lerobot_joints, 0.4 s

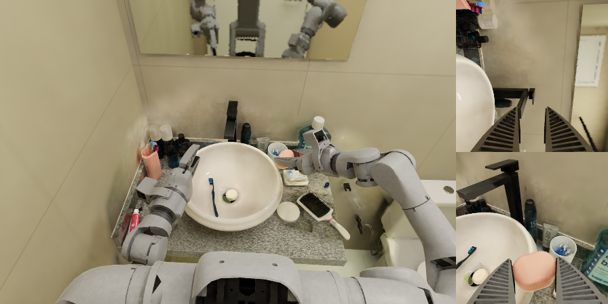R joints -70 -55 -4 -128 73 -68 -7, 578 -150 224, 65 45 -62, 57 -82 0, 65. L joints 126 17 4 -157 -98 -6 30, 481 146 321, 97 -21 -10, 10 -2 99, 39. Camera -140 16 981, 69 3 -72, 5 -100 0
{"right_j1.pos": -69.8, "right_j2.pos": -54.6, "right_j3.pos": -4.3, "right_j4.pos": -127.9, "right_j5.pos": 72.6, "right_j6.pos": -67.6, "right_j7.pos": -6.5, "right_grip.pos": 54, "left_j1.pos": 125.5, "left_j2.pos": 16.8, "left_j3.pos": 4.2, "left_j4.pos": -157.1, "left_j5.pos": -97.9, "left_j6.pos": -6.1, "left_j7.pos": 29.9, "left_grip.pos": 32}

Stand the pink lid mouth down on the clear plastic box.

{"right_j1.pos": -68.9, "right_j2.pos": -55.1, "right_j3.pos": -6.3, "right_j4.pos": -124.0, "right_j5.pos": 74.1, "right_j6.pos": -66.6, "right_j7.pos": -10.1, "right_grip.pos": 40, "left_j1.pos": 125.5, "left_j2.pos": 16.8, "left_j3.pos": 4.2, "left_j4.pos": -157.1, "left_j5.pos": -97.9, "left_j6.pos": -6.1, "left_j7.pos": 29.9, "left_grip.pos": 33}
